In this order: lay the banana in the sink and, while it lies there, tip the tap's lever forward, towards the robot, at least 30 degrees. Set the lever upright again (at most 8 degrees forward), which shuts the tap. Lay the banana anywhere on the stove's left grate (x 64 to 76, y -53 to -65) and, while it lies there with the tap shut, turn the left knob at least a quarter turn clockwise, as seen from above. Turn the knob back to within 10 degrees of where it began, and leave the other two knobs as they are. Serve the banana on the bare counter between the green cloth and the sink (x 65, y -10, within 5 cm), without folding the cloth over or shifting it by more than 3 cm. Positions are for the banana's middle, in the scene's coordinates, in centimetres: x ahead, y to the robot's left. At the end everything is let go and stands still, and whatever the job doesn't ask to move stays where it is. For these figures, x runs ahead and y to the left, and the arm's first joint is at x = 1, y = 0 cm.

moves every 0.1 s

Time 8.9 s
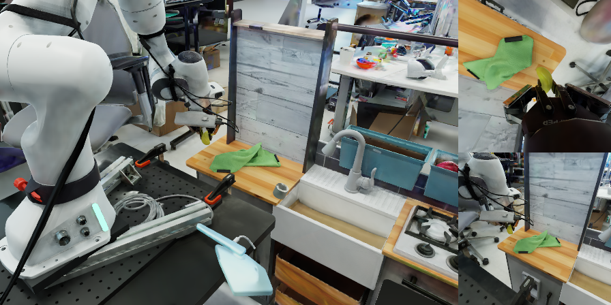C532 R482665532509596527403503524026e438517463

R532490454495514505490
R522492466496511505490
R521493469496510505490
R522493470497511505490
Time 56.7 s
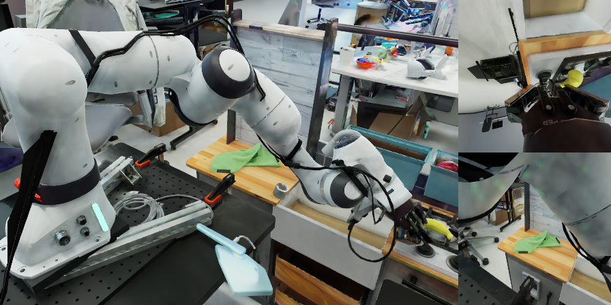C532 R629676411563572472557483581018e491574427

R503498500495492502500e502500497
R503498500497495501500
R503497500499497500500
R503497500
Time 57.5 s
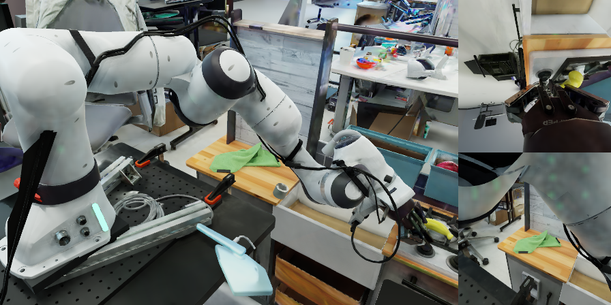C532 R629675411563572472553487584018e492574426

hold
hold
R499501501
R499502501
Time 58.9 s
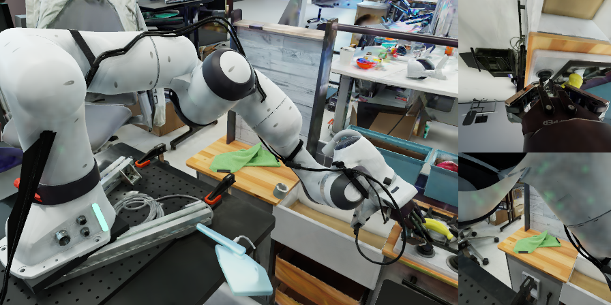C532 R630675411564572473543496590018e492574426

R499497501480478509500e500496502
R499497501479477509500e500496502
R499497501480479509500e500496503
R498497501483482508500e500495503
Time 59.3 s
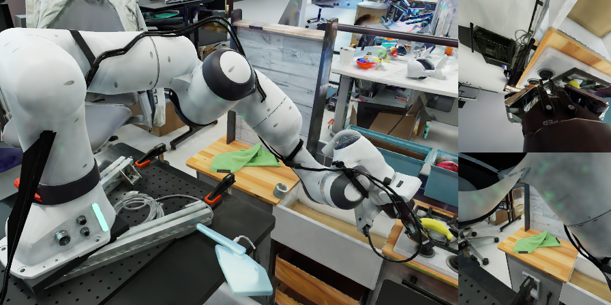C532 R630675412564572473521517596018e492574426

R498498501488487506500e500495503
R498498500492492504500e500495503
R498498500496497503500
R498498499
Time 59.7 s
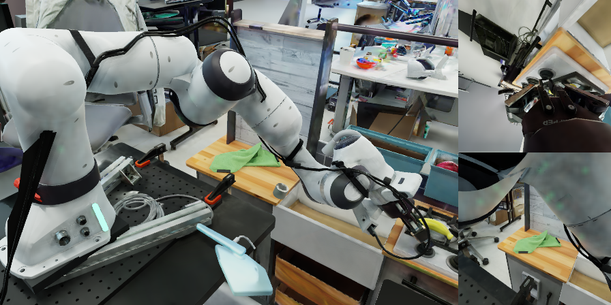C532 R630675412564572473512525596018e492574426

R498498499
R498498499
R498498499
R498498499
R498498499
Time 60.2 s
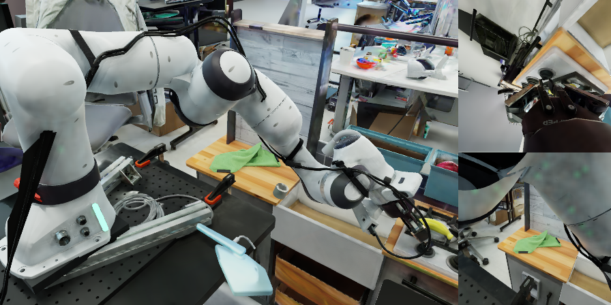C532 R630674412564572473511526596018e492574426

R498499499
R498499498
R498500498
R498500498
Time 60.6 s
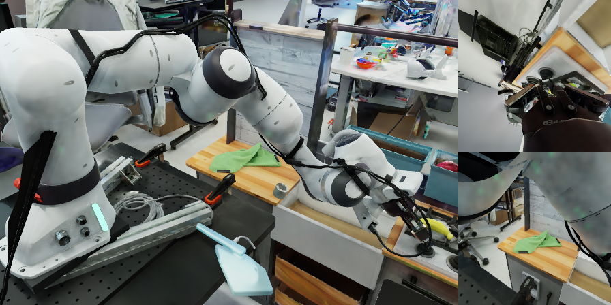C532 R630674412563573473511526596018e492573426

R498500499
hold
hold
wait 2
R499501500498498500500e499500501
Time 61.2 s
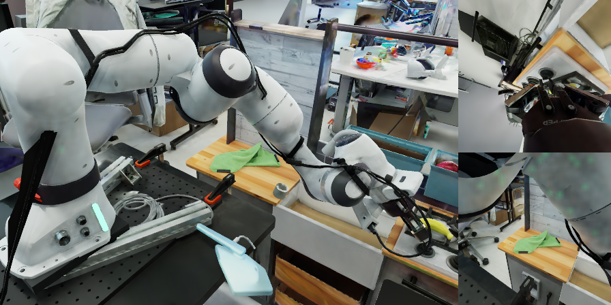C532 R629674412563573472512526596018e492573426

R499501500495494502500e499500501
R499501500489488504500e500501501
R500501500484481506500e500501500
R500500499480477508500e500501500
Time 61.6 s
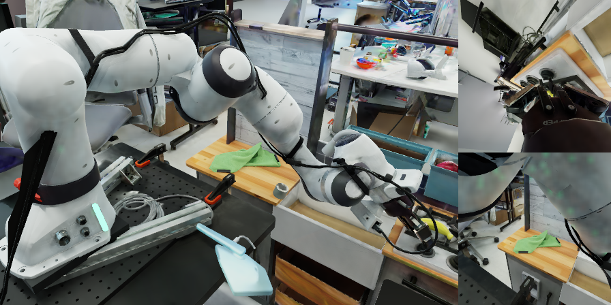C532 R629674412563573472499537593018e492573426

R500500499478475509500e500501499
R501499499479475509500e500501499
R501499500481478508500e500501499
R501500500486483506500e500501499
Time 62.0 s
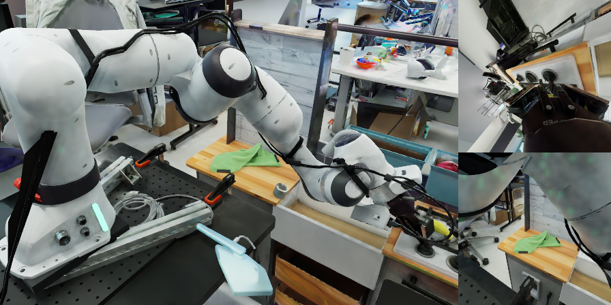C532 R629674412563572472475554580018e492573427

R501500500492490503500e500501499
R501500500496495501500
R501500500499497500500
hold
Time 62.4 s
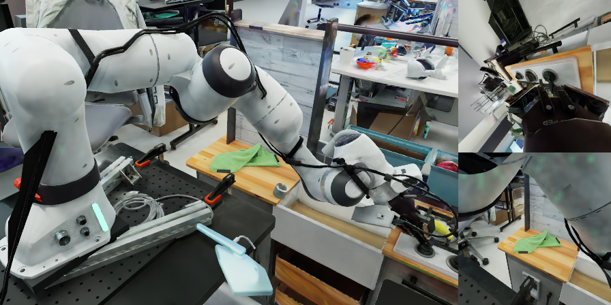C532 R629674412563572472469557576018e492573427

hold
hold
hold
R501500500499498501500e500501499
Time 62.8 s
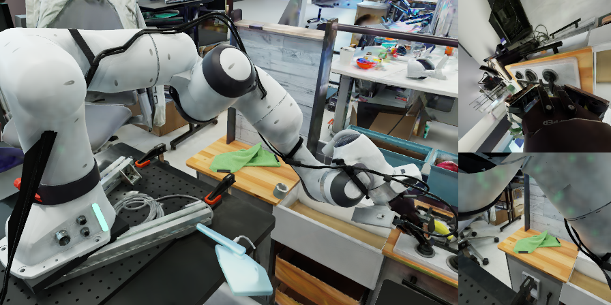C532 R629674412563572472468558575018e492573427

R500500500495495503500e500500499
R500500500493493503500e500500500
R500500500495495503500e500500500
R500500500497497502500
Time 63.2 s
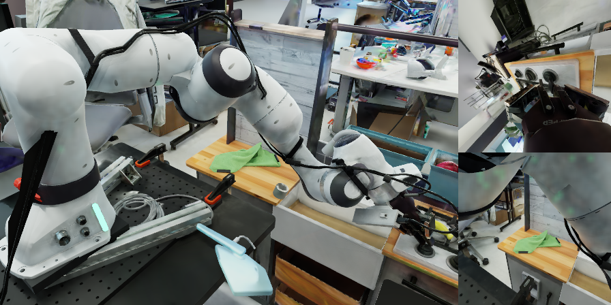C532 R629674412563572472462560570018e492573427

hold
hold
hold
hold
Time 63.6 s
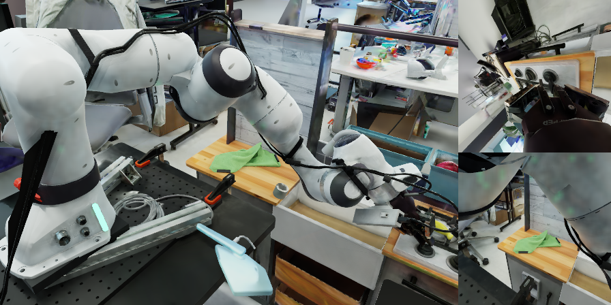C532 R629674412563572472461561569018e492573427

R500500500499499501500e500501500
R500500500496496502500e500500500
R500500500495494502500e500500500
R500500500496495502500e500500500
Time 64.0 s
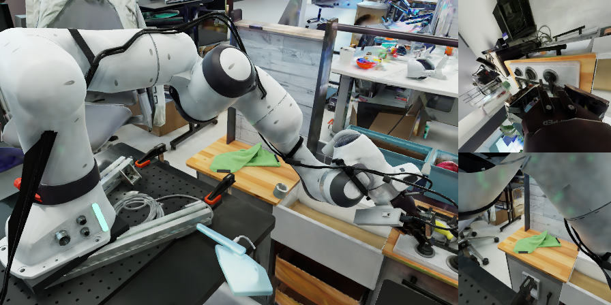C532 R629674412563572472458563566018e492573427

R500500500497497501500
hold
hold
hold
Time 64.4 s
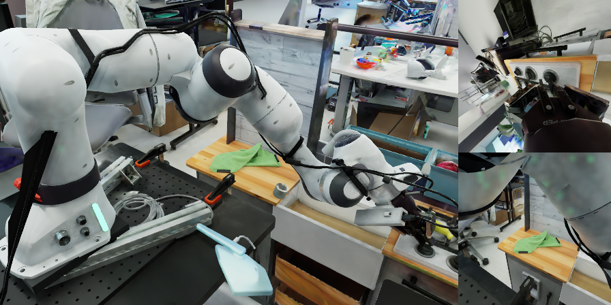C532 R629674412563572472456563564018e492573427

hold
R500500501499499500500e499501500
R500500501497497501500e499501500
R500500501496496502500e500501500
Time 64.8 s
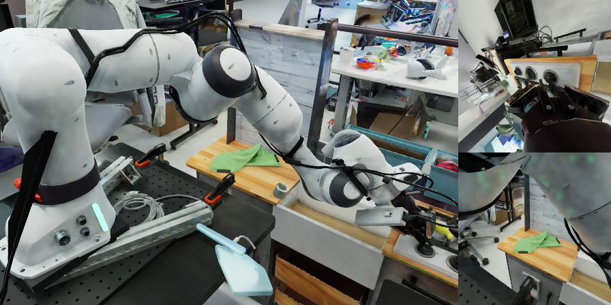C532 R629674412563572472455564562018e492573427

R500500501497497501500e500501500
hold
hold
hold
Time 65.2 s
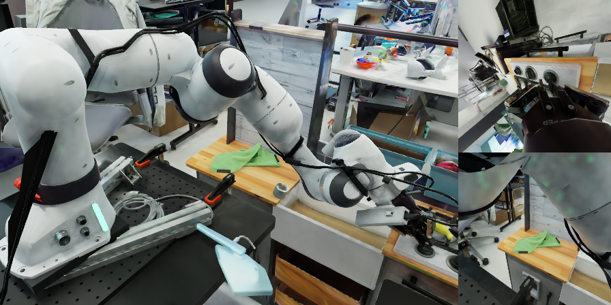C532 R629674412563572472453564560018e492573427

hold
R500498504
R499495506
R499490509
R499484509
R497480510504505499500
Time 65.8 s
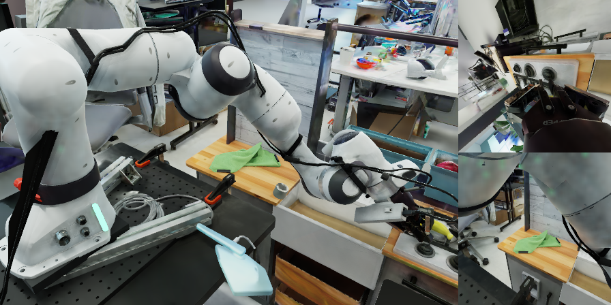C532 R629673414564572473453564560018e491572428

R495479510507509499500
R492481512513514498500
R489483514516518498500e498471515
R487487516519520497500e497473514
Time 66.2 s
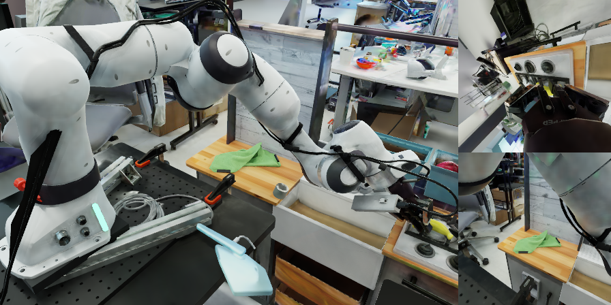C532 R628668418563573474462558572018e491567432

R487489516520521497500
R488491516520521497500
R489492517520522497500
R492494512515517498500
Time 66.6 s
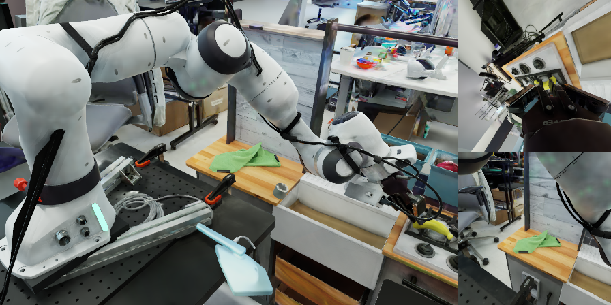C532 R626666424560576476478545587018e490563435

R494495512513515498500
R496496510512513498500
R497497508512513498500
R498497507510511498500
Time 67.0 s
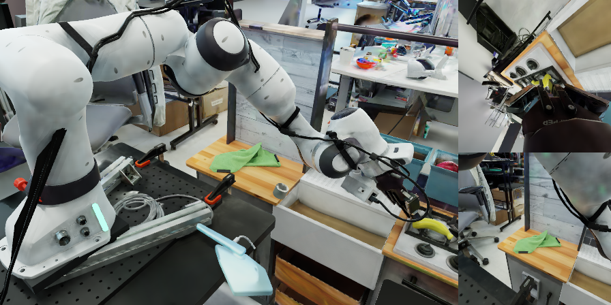C532 R624666427559578477489535593018e489562437

R498497507510511499500
R499497509510511499500e502492499
R499496510511511498500
R500496509509509498500
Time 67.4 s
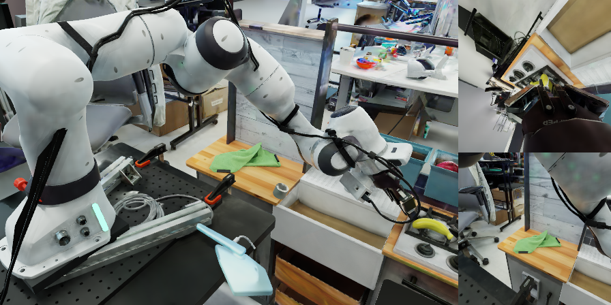C532 R623666430558579479498527596018e488561437

R501496505506506499500
R502496501504504499500
R502496499502503500500
R502496499
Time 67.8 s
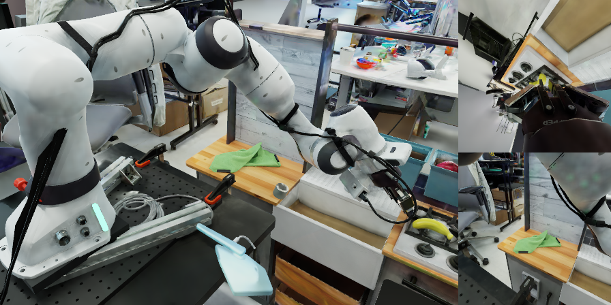C532 R623666431558579480501524597018e488561437

R502496499
R502496498
R502497498
R501499497
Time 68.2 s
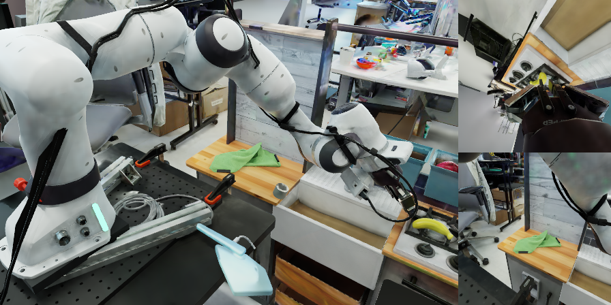C532 R624665431558579479502524597018e489560437

hold
hold
hold
hold
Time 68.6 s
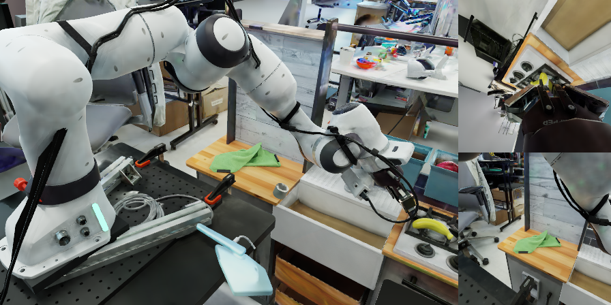C532 R624665430557579479503523597018e489560437

hold
hold
hold
R506507498499498500532
R510514497498497500532
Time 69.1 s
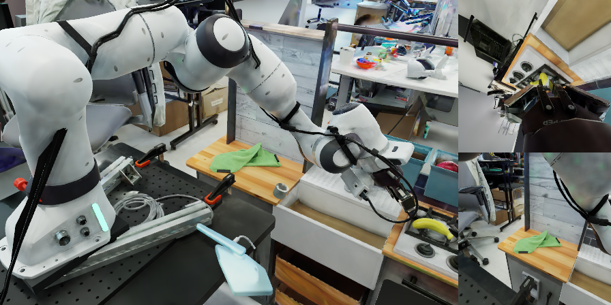C532 R624665430557580479502524597025e489560436

R512516496498497500530
R516519497499497500522
R517520499499497499513
R517520500499497498505
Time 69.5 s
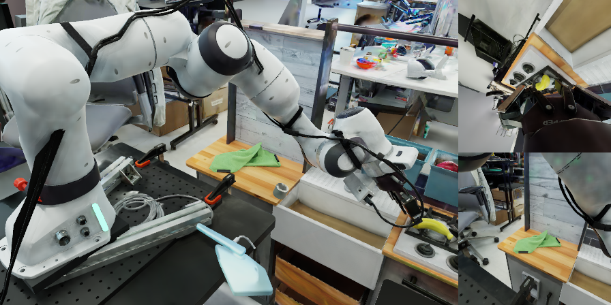C532 R625668428556580479501525597050e491563433

R516519502500498498500
R513516503e506525480
R513515504e505524480
R512514504
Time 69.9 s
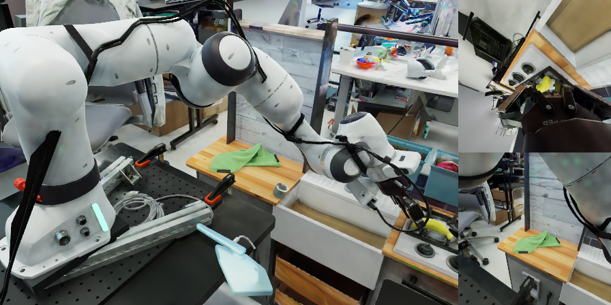C532 R628671427556580479500526597050e492567429

R512515504
R511516504
R508515505
R506513505
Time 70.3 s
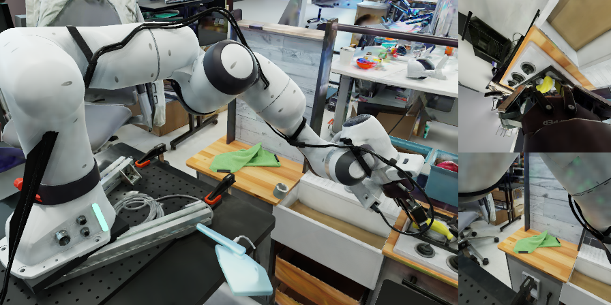C532 R630672426556580479501525597050e493569426

R505511506
R504509506
R504508506
R503508505
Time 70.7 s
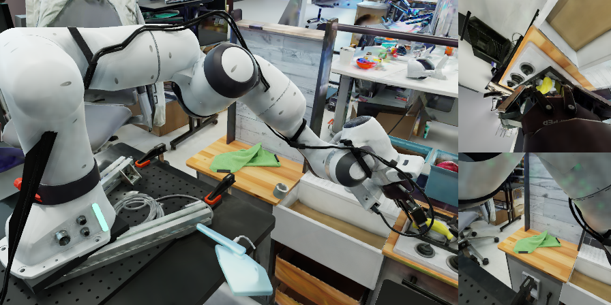C532 R630673427556580479501525597050e493571425

R504507505
R504504506
R504500507
R504497506
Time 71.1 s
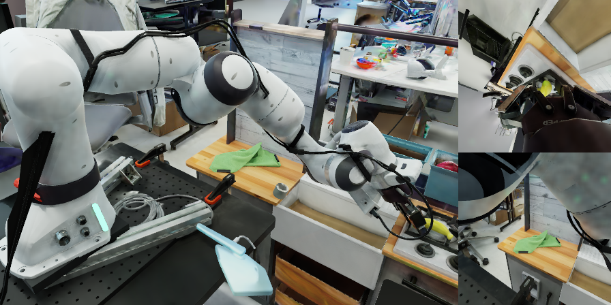C532 R630676427557579479500525597050e493574424

R503496504
R501496501
R500497499
R499499498
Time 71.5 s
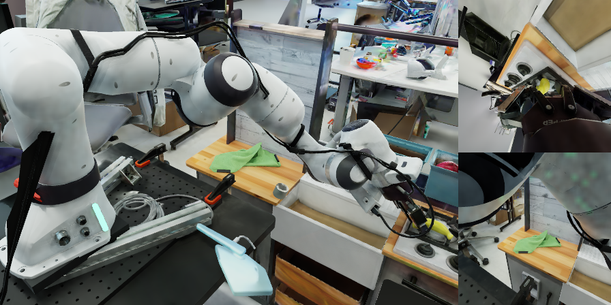C532 R631675428558579480499525597050e493575423

R499499498
R499499499
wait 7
R498499500500500500460
R498499500500500500460
R498500500500500501460
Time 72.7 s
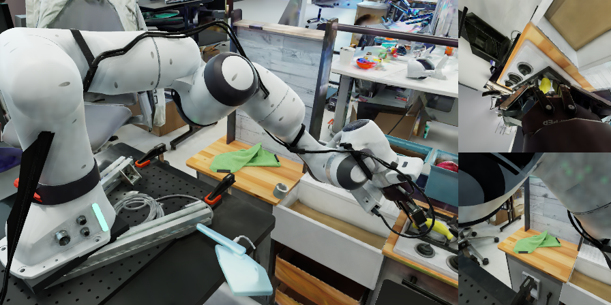C532 R631675428558579480500525597034e493574423

R498500500500500501462
R498501501500500501471
R498501502500500500475
R498501502500500500475
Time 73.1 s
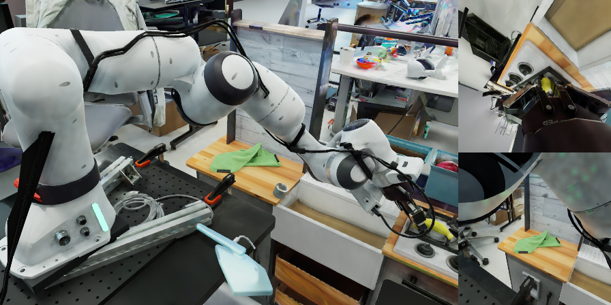C532 R631674428558579480500525597025e493574424

R498501501500500500475
hold
hold
hold
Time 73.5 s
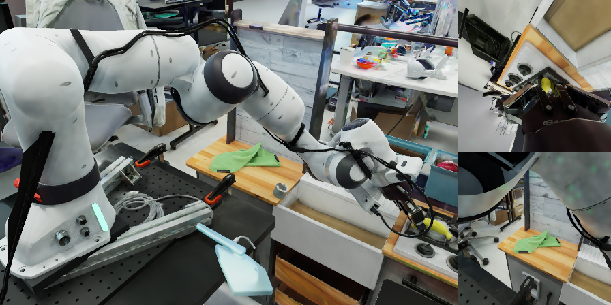C532 R631674428557579479500525597025e493573425

hold
R494489502
R488477505
R477471511500499500490
R467468517
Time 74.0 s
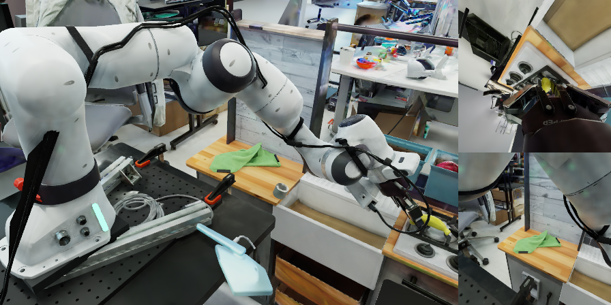C532 R628671430558579480500525597025e492568430

R458469520500498501490
R464476514
R462482512
R462485512
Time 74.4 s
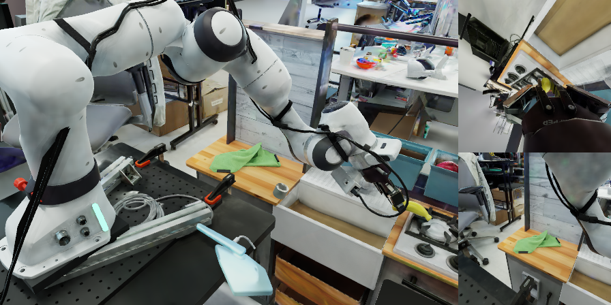C532 R617666437557580481498524597025e487556440

R461486514500499499490
R470487511
R470488514
R470489515
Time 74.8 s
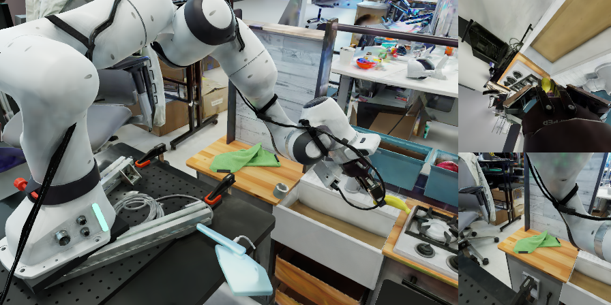C532 R606665442557580482496525597025e481549447

R468489519501500498490
R476490515
R475490517502500497490
R475490518502500497490
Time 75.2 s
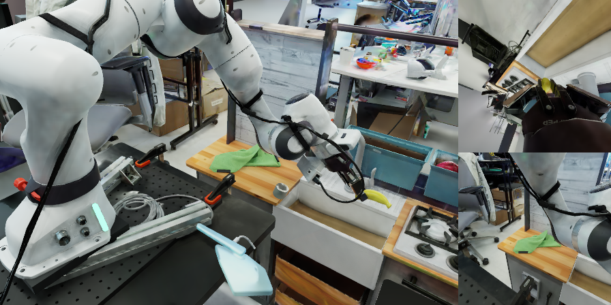C532 R595666449557580482494525597025e474546453

R472490520502500497490
R480490516502501497490
R478490519502501497490
R477490520503501496490
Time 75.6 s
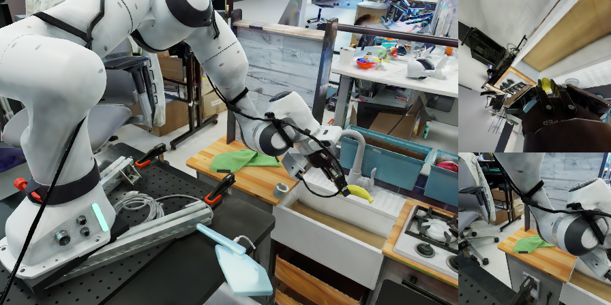C532 R585666455557580483493525597025e467543458

R475489523503501496490
R482489518502501496490
R481490520502501497490
R481490522502501496490
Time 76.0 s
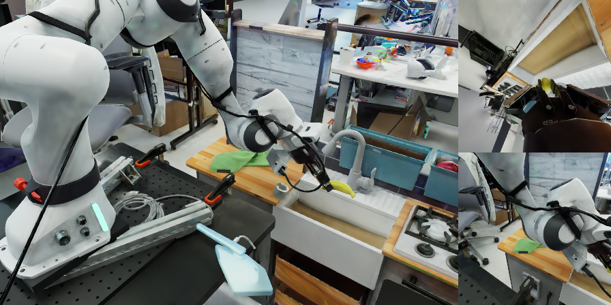C532 R574667462557581484492524597025e459542462

R479489524502501496490
R487488519502501496490
R486489522502501496490
R486489524502501496490
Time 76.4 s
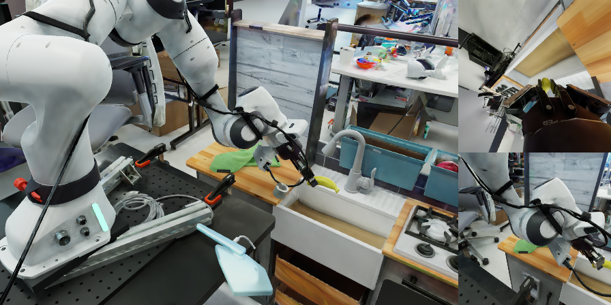C532 R565668468557581485491524597025e451541466

R483490528502501496490
R489491523502501496490
R487493525502501496490
R487494526502501496490
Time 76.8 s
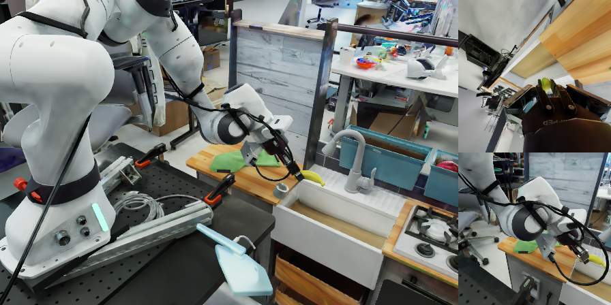C532 R556668476558580487490523597025e442541469

R485496530502501496490
R492496525501502496490
R491497528501501496490
R490498530501501495490
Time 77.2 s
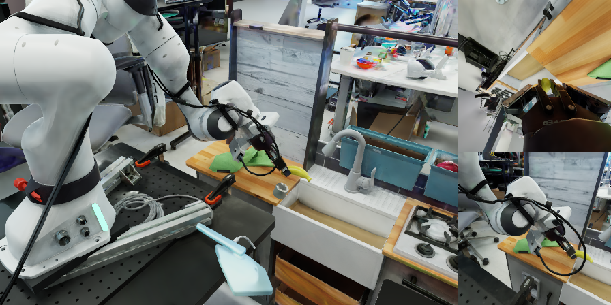C532 R547669483558581488489522597025e433542470

R487499533501501495490
R494498528501501495490
R493502531501500495490
R494505531502500495490
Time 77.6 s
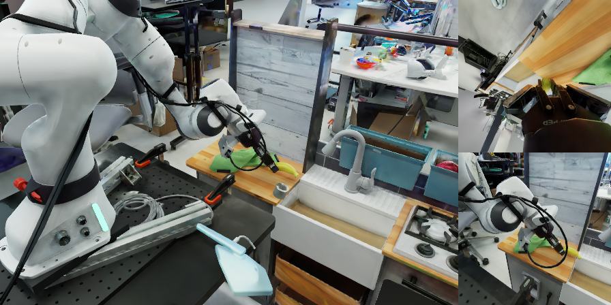C532 R538670490558581488488522597025e424545471

R495508532502501495490
R500507531502501495490
R505510529502501495490
R511512525502500495490
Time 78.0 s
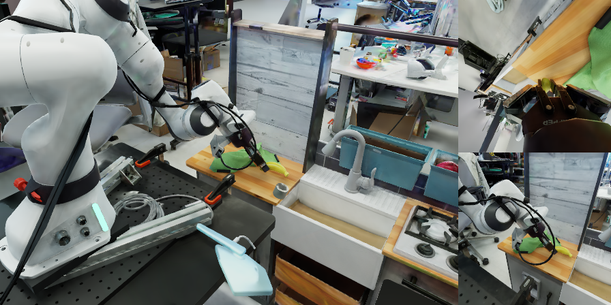C532 R531673495558581488489522597025e417548471

R514513522502500495490
R516513520502501496490
R517510519502501496490
R517509518502501496490
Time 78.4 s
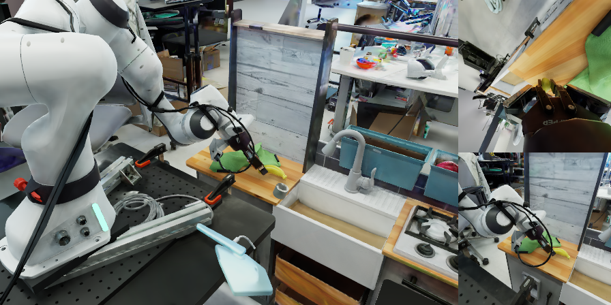C532 R531677496558580488489523597025e416552471

R517508517502500496490
R516508516502500496490
R516509516502500496490
R516508516502501496490
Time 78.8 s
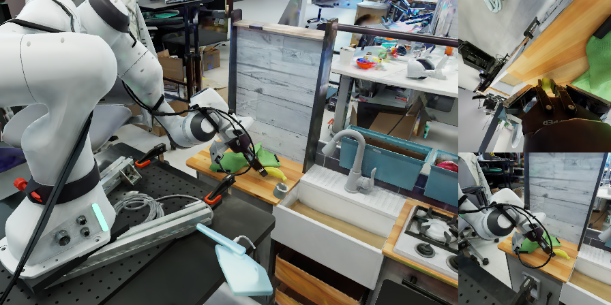C532 R531679496559580488489523597025e416555471

R515506516503501497490e508516499
R515503516503500497490e508513499
R515501515502500497490
R515500515502500497490
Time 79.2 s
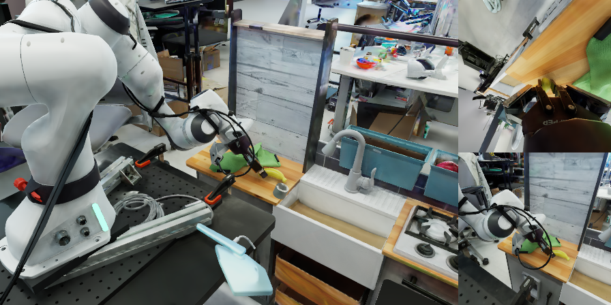C532 R531680497559580488490522597025e417557471

R515500515502500497490
R514500514502500497490
R511501511
R507502507
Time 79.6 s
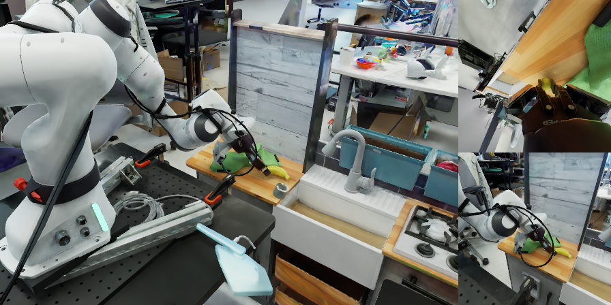C532 R534680500561578489490521597025e417559471

R504502504
hold
hold
R498498500
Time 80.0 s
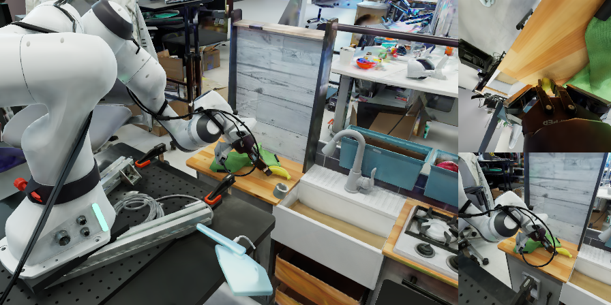C532 R535681501562578489490521597025e418560471

R498498499
R498498499
R498498499
R498498499
R498498499
R498498499
R498498499
R498498499499500501526
R498498499499500501526
R498498499500500501526
